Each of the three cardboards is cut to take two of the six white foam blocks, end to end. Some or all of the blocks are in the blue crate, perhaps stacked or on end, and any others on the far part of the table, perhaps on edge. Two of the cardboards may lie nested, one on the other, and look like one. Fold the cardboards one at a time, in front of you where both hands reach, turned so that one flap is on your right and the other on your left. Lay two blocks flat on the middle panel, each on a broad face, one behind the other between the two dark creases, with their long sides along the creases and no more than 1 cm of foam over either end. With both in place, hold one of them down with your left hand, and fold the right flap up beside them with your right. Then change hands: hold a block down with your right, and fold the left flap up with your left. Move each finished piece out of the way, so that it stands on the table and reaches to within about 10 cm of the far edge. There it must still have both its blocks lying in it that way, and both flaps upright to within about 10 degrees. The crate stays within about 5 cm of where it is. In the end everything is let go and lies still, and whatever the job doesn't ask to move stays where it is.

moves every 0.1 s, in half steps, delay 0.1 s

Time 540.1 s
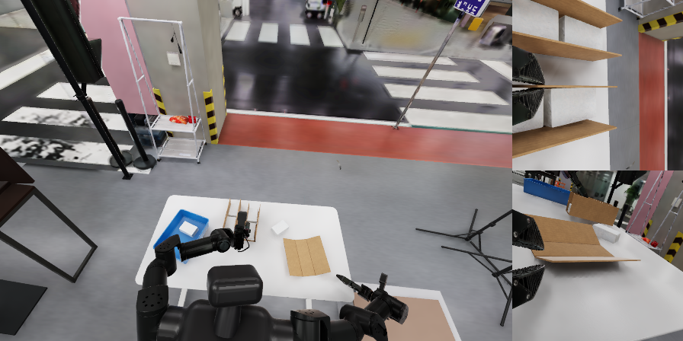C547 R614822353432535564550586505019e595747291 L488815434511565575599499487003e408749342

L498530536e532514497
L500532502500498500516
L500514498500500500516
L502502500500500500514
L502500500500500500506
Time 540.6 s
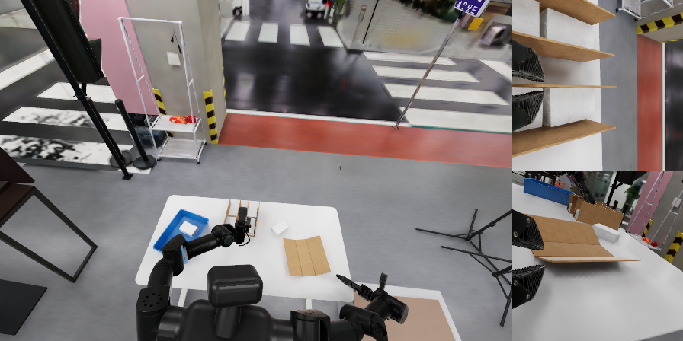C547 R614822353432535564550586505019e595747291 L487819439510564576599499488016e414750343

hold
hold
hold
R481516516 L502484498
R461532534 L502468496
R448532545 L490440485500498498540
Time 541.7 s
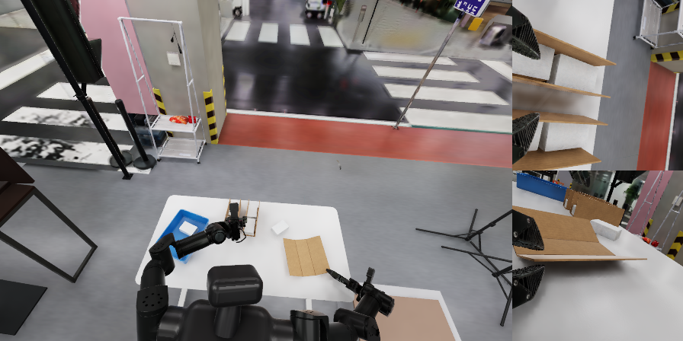C547 R603828363432535565550587504013e591754289 L467809432492572569598495517077e402748340

R496492496500498500487 L363518477476444484507
L359516480477444488500
L362514482479444488500
L356516482479444488500
L355516480479444488500
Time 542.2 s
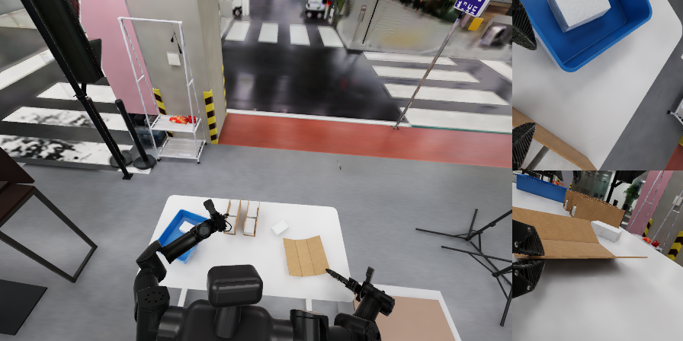C547 R602828363432535564549587505003e591755286 L433813426474586543578493562084e393751334

L355516480479442488500
L362516482479444488500
L364514481479446490500
L417506490489468495500
L464494504498490502500
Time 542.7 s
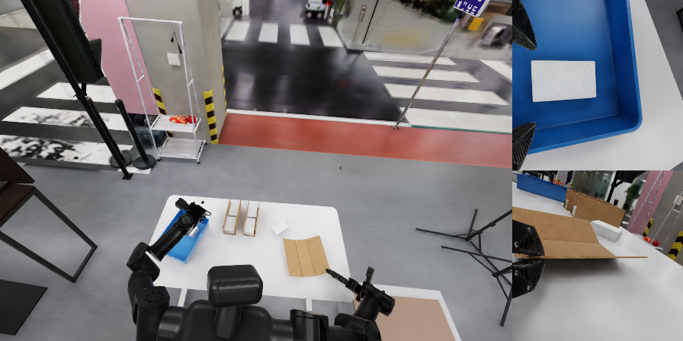C547 R602828363432535564549587505003e591755286 L401817421469594515543500590084e387748333

hold
hold
hold
hold
R484468498502502500498
R465438493
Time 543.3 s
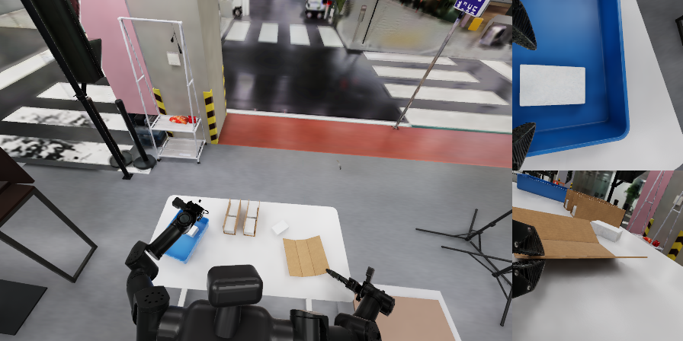C547 R601826364433535565549587504003e588758280 L402817422469594515544500590084e387747334

R415450472502504498498
R376478464500508498498
R353492458500510500498
R360486468502510500498
R359488480502510500498
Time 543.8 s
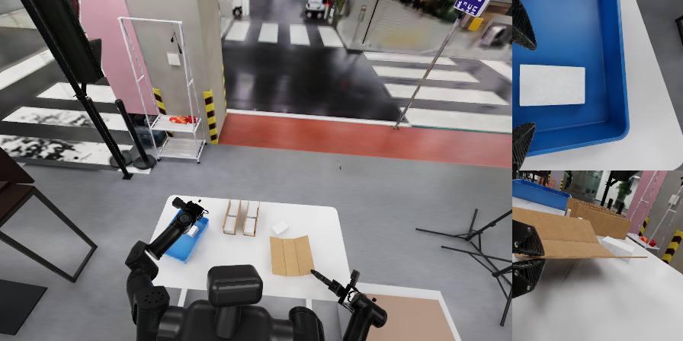C547 R572819357437536569550587500003e571770255 L402817422469594515544500590084e387747334

R358492486502510500498
R356494490504510500498e379518440
R356496490502510500498e389500435
R352508484498510500498
R348506489500510502498
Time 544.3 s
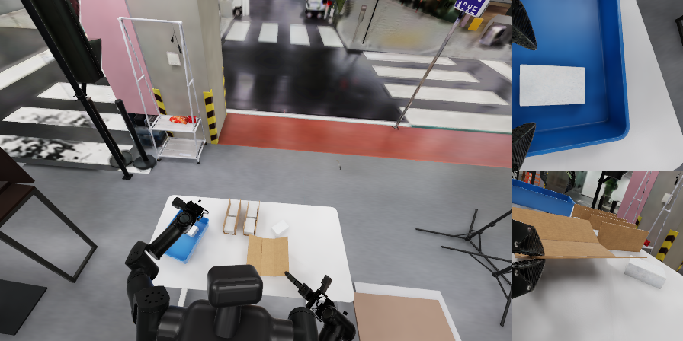C547 R536819356445536575551586496003e544775240 L402817422469594515544500590084e387747334

R364518485500508502498
R378528482498504504498
R426540485e507482471
R469546491e527494491
R497538492498500498515
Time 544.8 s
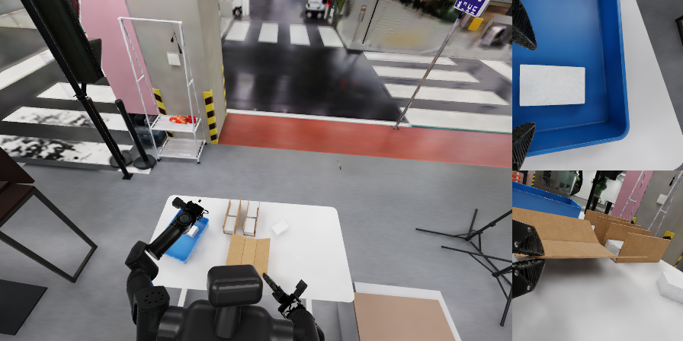C547 R514825355448535578549587495003e538770229 L402817422469594515544500590084e387747334

R495518494498500500515
R500504498500500500513e524496496
R502504498498500500505e524496496
R499508494
R498506496
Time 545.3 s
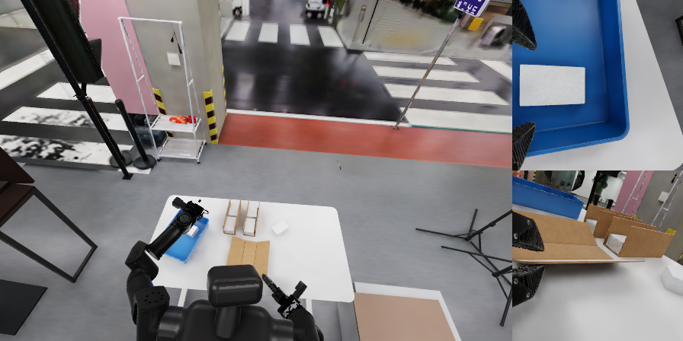C547 R514827354447535577550587494016e542769228 L402817422469594515544500590084e387747334

hold
R504502500
hold
hold
hold
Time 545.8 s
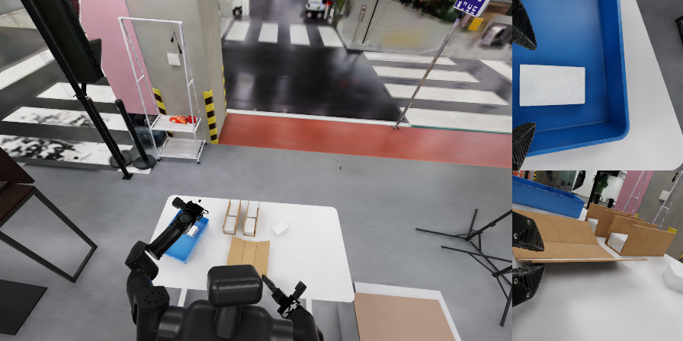C547 R514827354448535577550587494016e543769227 L402817422469594515544500590084e387747334

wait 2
R517488472
R537476444
R550476495486510485540e534478477
R548480560475520472540e526512524
R530468616475522466540
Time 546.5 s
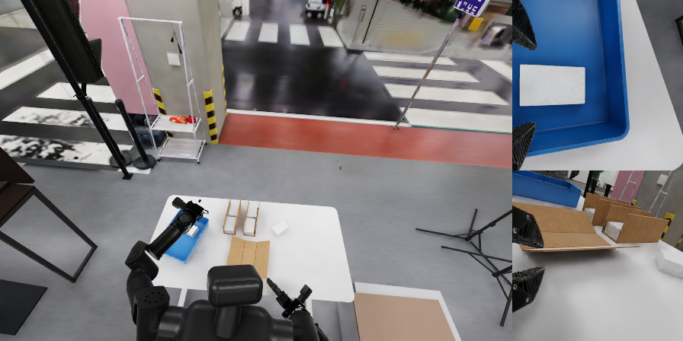C547 R524825353458549576557580480044e546768229 L402817422469594515544500590084e387747334

R522472639470522465540
R518464657470524465531e489574672
R520464663470526465520e498558699
R518470663468524463508e488534720
R512468664470522465500
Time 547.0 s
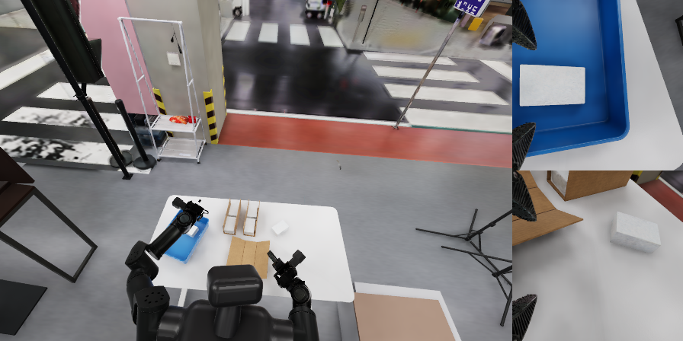C547 R532823386497580560569545443086e543778265 L402817422469594515544500590084e387747334

R514470659470524465500
R513472655468524465500e488434724
R515474649468524465500e504396719
R522476641468522465500
R514480585482512478500
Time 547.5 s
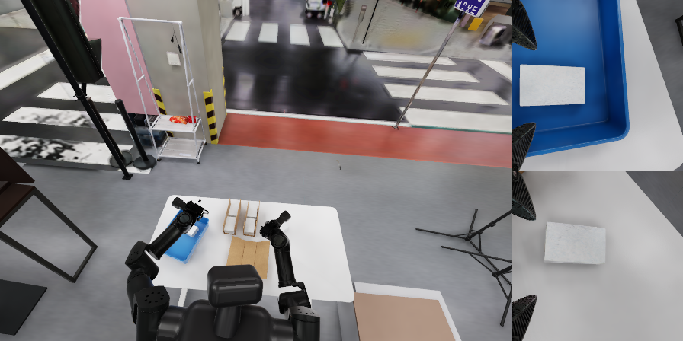C547 R537820420533589532561506421086e539768312 L402817422469594515544500590084e387747334

R512484537493504489500e494446557
R505494510
hold
R498496502
R498496502
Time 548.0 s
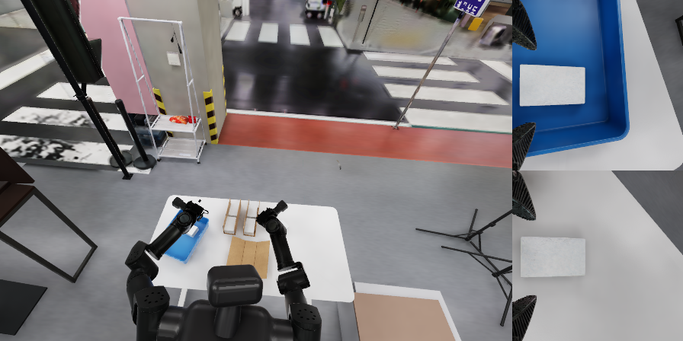C547 R538819425537588528560500420086e538756326 L402817422469594515544500590084e387747334

R498498502
R498498502
R498498502
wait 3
R513528511
R526558520
R536574515
R533570513
R523544508
R516522502
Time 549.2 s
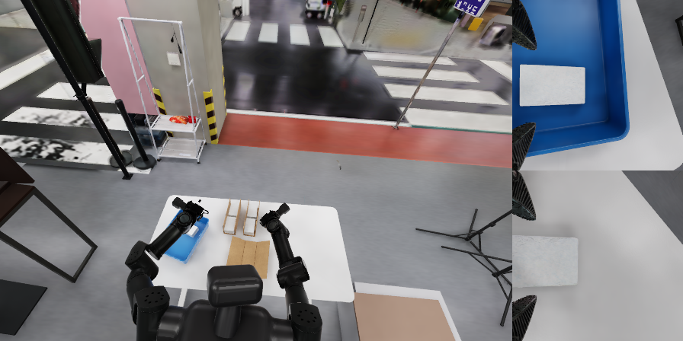C547 R544833429537588528560501420086e538751330 L402817422469594515544500590084e387747334

R506508501500502498460
R504504500500502498460
R502504498500500500466
R502502500500500500484
R502504498500500500488
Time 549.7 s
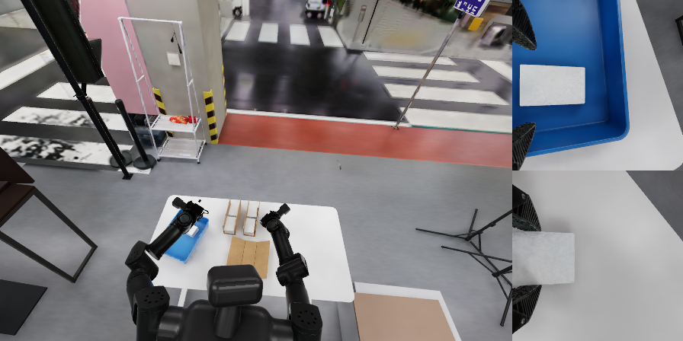C547 R545833430537588529560501420058e537749332 L402817422469594515544500590084e387747334

R502504498498500500488
R500502498498500500488
hold
hold
hold
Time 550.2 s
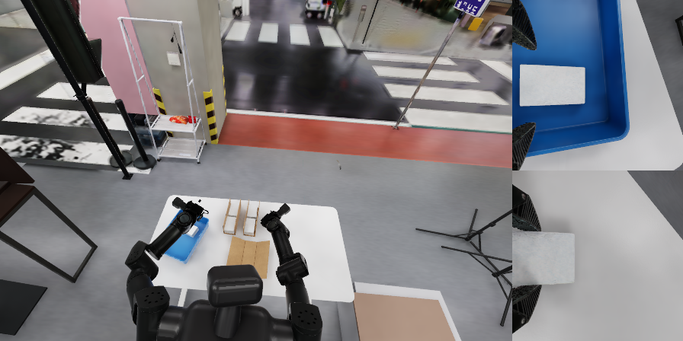C547 R545834430537588528560500420058e539750331 L402817422469594515544500590084e387747334

R496464496
R491426493
R466396485504484502490
R441390470504470502490
R421402454504464502490
R410414447504462502490e642430510
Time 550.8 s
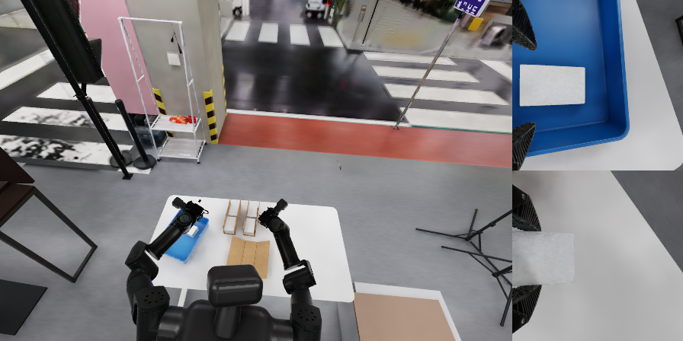C547 R531810422529589535574503433058e551752326 L402817422469594515544500590084e387747334

R403442431502460496490e639398528
R401462411499456488490e608400532
R388498386495450488490e564440514
R383512395497450492490
R398542426500454498490
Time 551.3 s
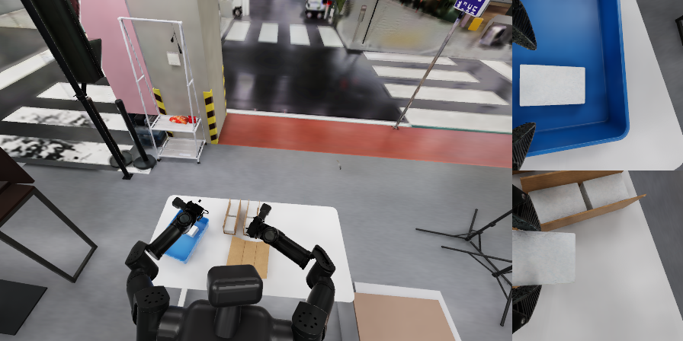C547 R508804404519589542592500460059e566745327 L402817422469594515544500590084e387747334

R416572444502454500490
R452598459500462498490
R478598476498472500490e501508492
R499560494498488498490e502500500
R510520501
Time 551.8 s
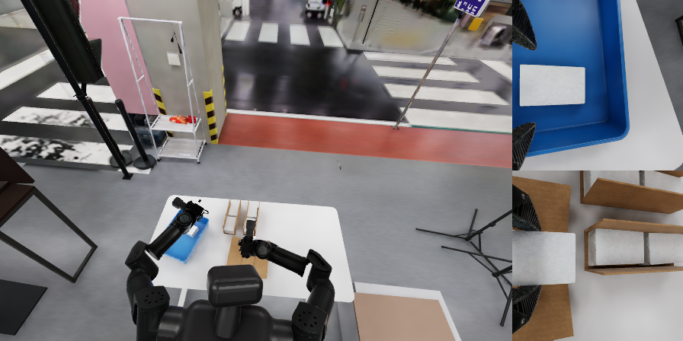C547 R496823395506589546599500487059e565748325 L402817422469594515544500590084e387747334

R503496508
R502496504
R502498504
R502498504
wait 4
R500524500
R500548500
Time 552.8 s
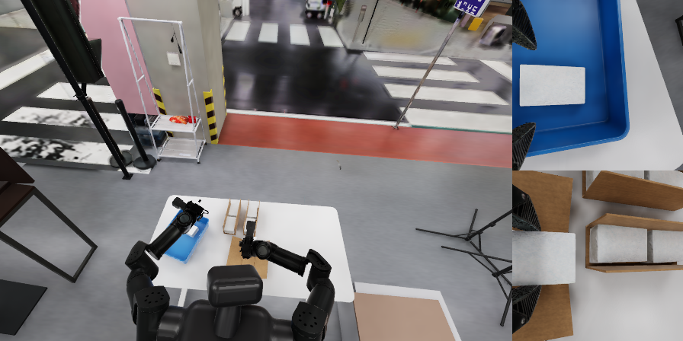C547 R496824397506588547599500487059e565748325 L402817422469594515544500590084e387747334

R499556494
R499548492
R498528496500500500515
R497514494500500500515
R498504498500500502513
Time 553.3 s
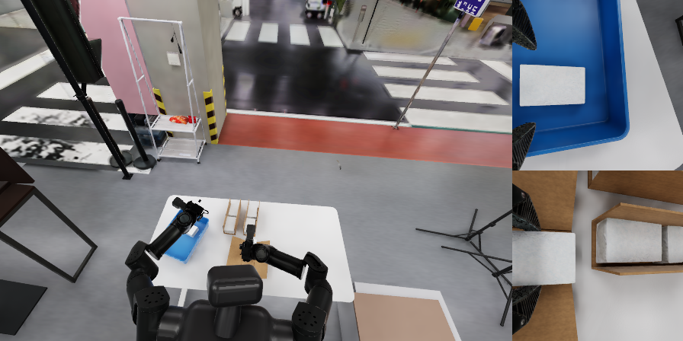C547 R496833397506588547599500487070e563750324 L402817422469594515544500590084e387747334

R498502498498500502506
R498502496
hold
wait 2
R499462490 L488532505
R500422480500498500500 L479564510
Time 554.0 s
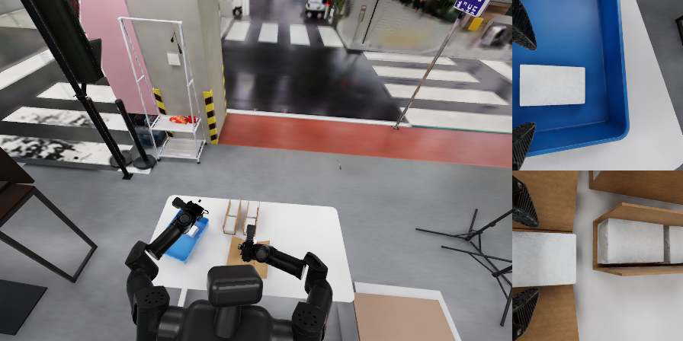C547 R496831395506589546599500487073e567749322 L402818423470594516544499590084e388747334

R527420473514474501460 L470578505
R559442462526454499460 L472576503
R589476449528448495460 L480550500
R581486444528444495460 L488528497
R587492445528444495465 L494512501500500500463
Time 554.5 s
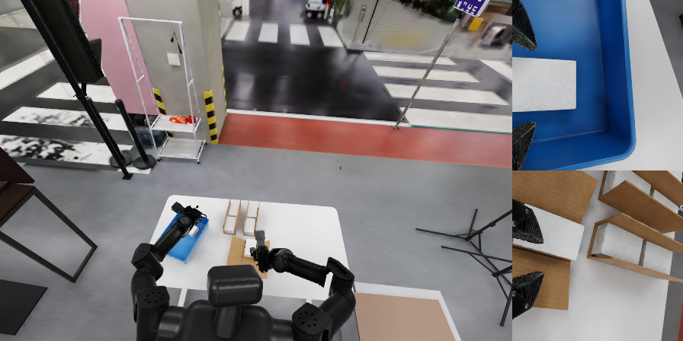C547 R510818387487577563597497523024e589739309 L397832424469594515544500590084e391749335

R585494443526446495476 L498508500500500500463
R589498443524448496492 L498504498500500500467
R587498441524448498500 L500502498500500500483e492488505
R589500445524450496500 L500502498500500500488e492486505
R587504447522454496500 L498500500500502502488
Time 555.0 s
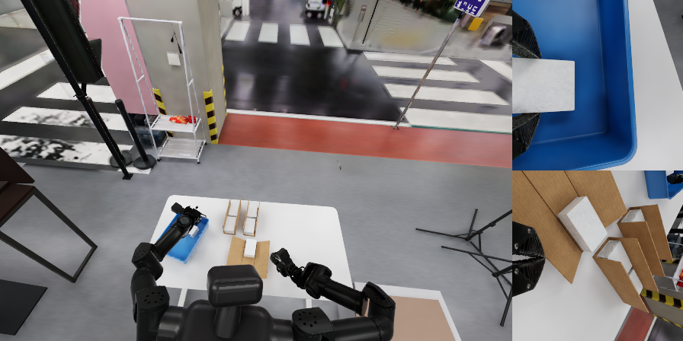C547 R530814376455560566574483565000e607725285 L397833424469594515544500590059e391748335

R557508468512476497500 L498500500500500500488
R529514487
R498502498
hold
hold
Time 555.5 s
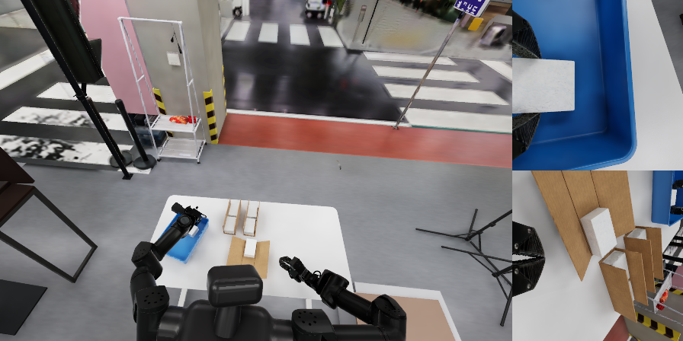C547 R537815372449557564567479571000e609721278 L397833424469594515544500590059e390747336

hold
hold
L504464498
L506426497500502500490
L528390495502518500490
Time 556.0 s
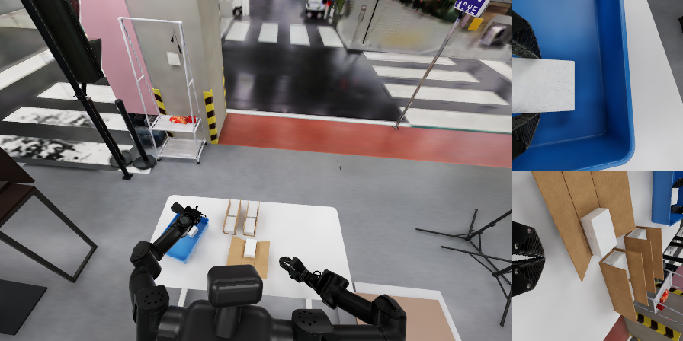C547 R537815372449557564567479571000e609721278 L396827423469594514544502590059e387746335

L543374488504530500490
L581406464504540498490
L605442447502544498490
L624480430500546498490
L621496428500542500490
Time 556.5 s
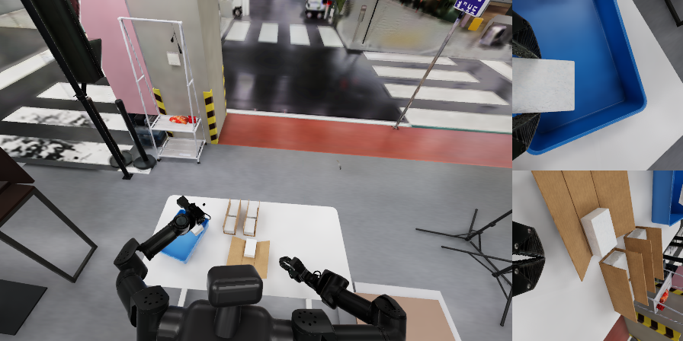C547 R537815372449557564567479571000e609721278 L416807413476594524570499571059e378741331

L621502426500540500490e499488506
L621500428500542500490
L620496430500542502490
L623498428500542500490
L624502430502542500490
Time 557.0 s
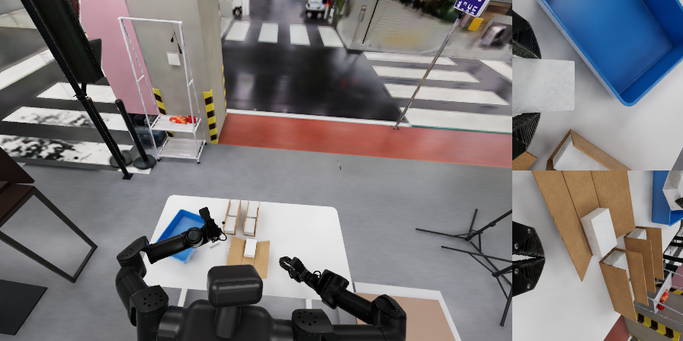C547 R537815372449557564567479571000e609721278 L446808395486594531590500543059e381740334

L622508430500542500490e543500532
L621520428500542500490e552504533
L618528432502542500490
L614546432500542500490
L612554433500540500490
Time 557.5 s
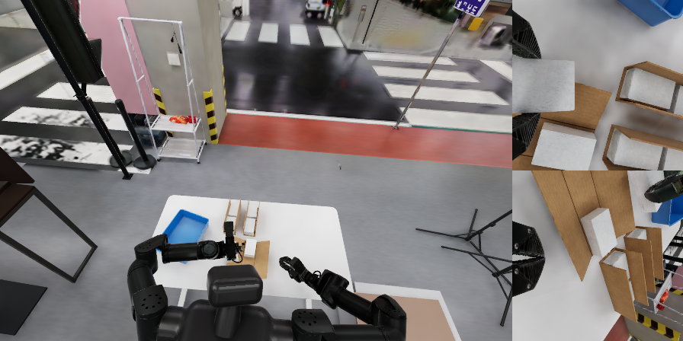C547 R537815372449557564567479571000e609721278 L476814378498594535600499508059e392742340

L596554438498534502490
L587548443498532502490e564508520
L547528471500518500490e538496516
L512508495502506502490
L499498506
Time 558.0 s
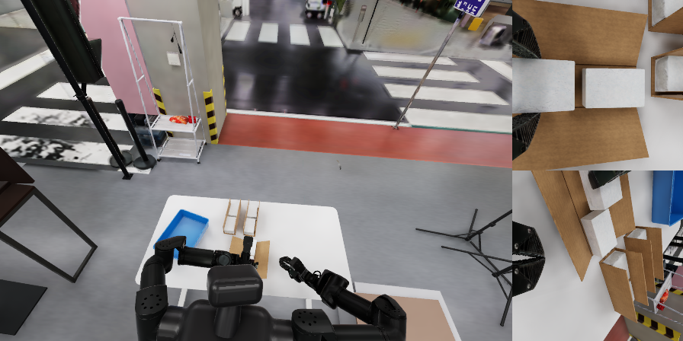C547 R537815372449557564567479571000e609721278 L492823368504594534599500487059e404746343

L500498504
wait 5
L503522508
L503546514
L499554506
L498548498
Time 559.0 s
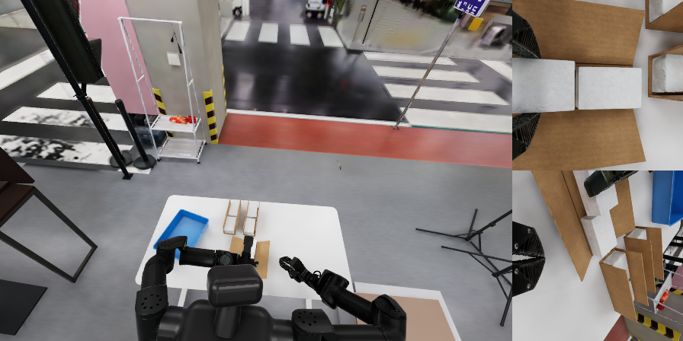C547 R537815372449557564567479571000e609721278 L492830371504594535599500487059e406746343

L500530496498500500516
L500514496498500500516e505490508
L500504496498500498513e503486510
L500500500500502500506
hold
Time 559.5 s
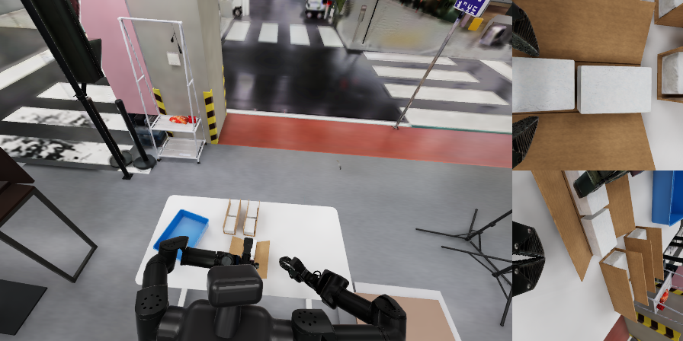C547 R537815372449557564567479571000e609721278 L492833370504594534599500487073e407746343

hold
hold
hold
R473528511 L499460490
R446554523 L498420484502502498500
R442572524 L509422525523520490460
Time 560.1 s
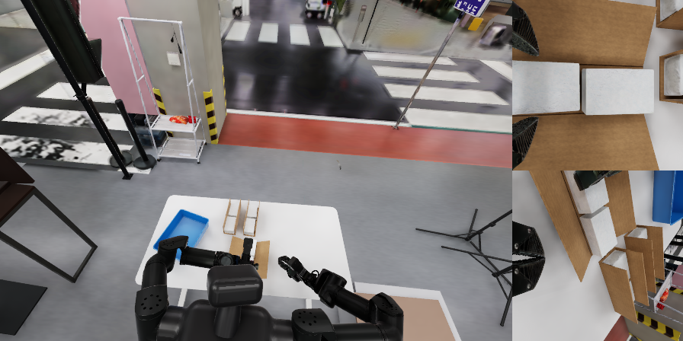C547 R530821375449557564567479571000e607726282 L492824369507593537599499484071e403744343

R460580524 L508452562541536484460
R483552512 L497486571545540486460
R496520500 L495498571543540488460
R504502502 L494518563539536490464
L492534559535532490474
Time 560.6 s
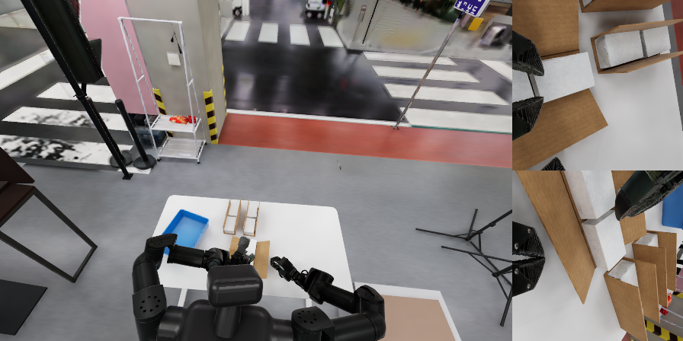C547 R526830377449558564567479572000e603733289 L495819386534572561588498453012e394740342

L489548529518516496489
L484554506
L500528496
L502512496
L499508494
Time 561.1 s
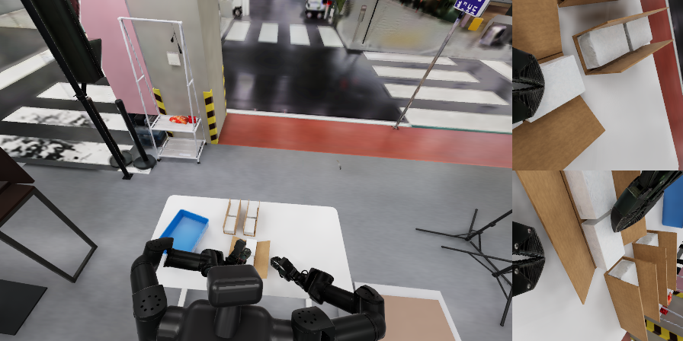C547 R526830377449557564567479572000e603734290 L494826390539566564585500447000e392742340

L499508494
L497508494
L497508494
L497506494
L497506494
R472492503 L497506494
R444488507 L497506494
R429466509 L499506494
R438450508 L500506496
R447452509 L498506496
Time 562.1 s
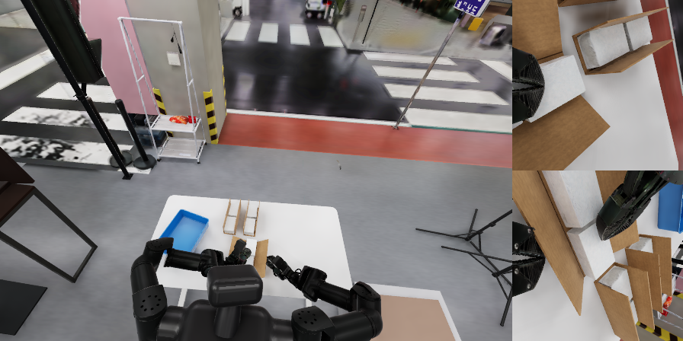C547 R515824379450558564567479571000e601735294 L494827390539566564585500447000e392742340

R448464507 L497506494
R452476505 L497506494
R452480505 L497506494
R468486503 L497506494
R486492501 L497506494
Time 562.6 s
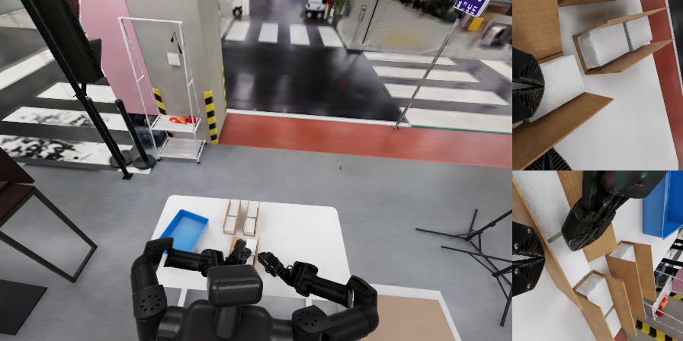C547 R506820380449557564567479571000e600735297 L494827390539566564585500447000e392742340

L497506494
L497506494
L497506494
L498506496
L497506494
L497506494
R512484495 L500498502
R525470489 L501488510
R522442500500506500500 L478462506502510502500
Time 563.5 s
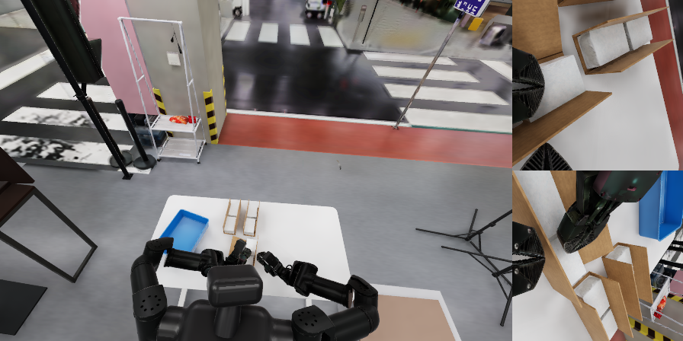C547 R508817379449557564567479572000e600734297 L494826390539567563585500447000e389740339

R507420507498510502500 L458436502508518501500
R480428520497530506500 L407450495519534504500
R472458525493550509500 L377476480525550506500
R453486515491554513500 L345520475523550510500e377458398
R457498516489556511500e438576546 L353532474525550510500e405476397
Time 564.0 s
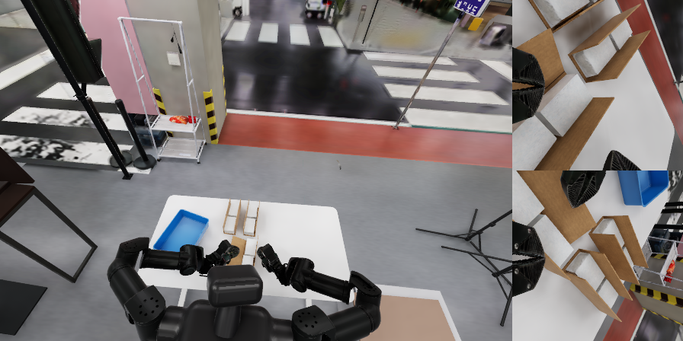C547 R507805384470559575588486546000e597735301 L472819386559559555560513421000e372731331

R457504514487556511500 L411560493515530507500
R460502520489556513500 L467582507507512505500
R462510520489558513500 L509548505504508502500
R464518520489558513500 L500520500
R473554511493540509500 L500498504
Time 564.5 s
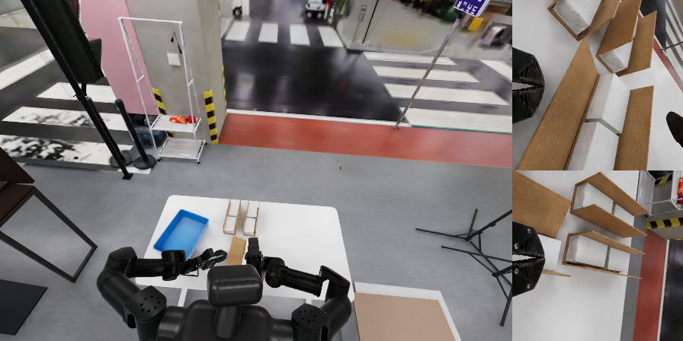C547 R497806388504565576600498497000e579753310 L461831385565558550547522414000e366732323

R486586505494522505500e442558480 L502496504
R502600498494510501500e465546469 L502496504
R501590494 L502496504
R506564497 L502496502
R503548494 L502496502
